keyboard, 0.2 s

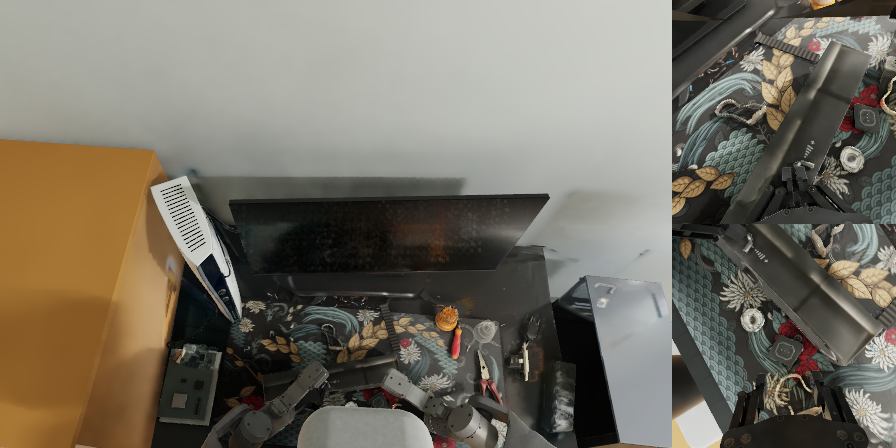R 153 1225 164, -45 85 28, 52 0 85, 44. L -17 1237 214, 53 69 50, 70 -1 -72, 5. Camera 1325, 1 89 45, 100 -2 0

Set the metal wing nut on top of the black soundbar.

R> x1 L> d1 r1 z15
